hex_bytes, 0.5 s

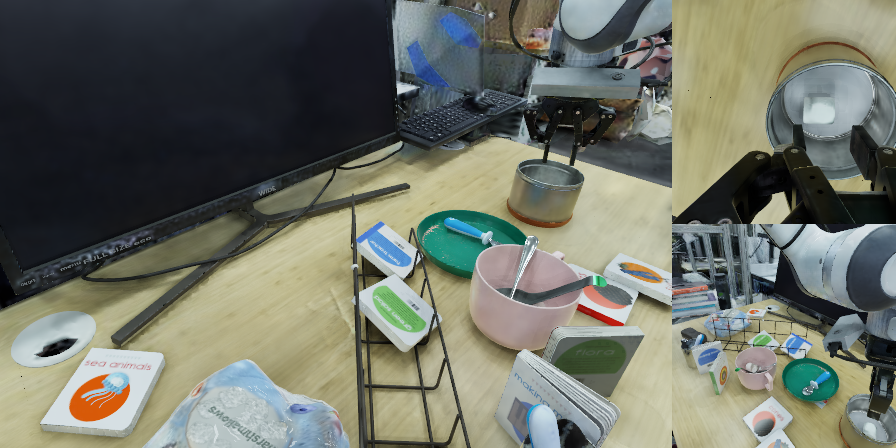R 400 310 723, 14 99 7, -91 10 41, 38. Camera 432, 1 54 84, 100 -3 0

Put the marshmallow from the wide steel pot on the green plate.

8097FF7FD800800800900
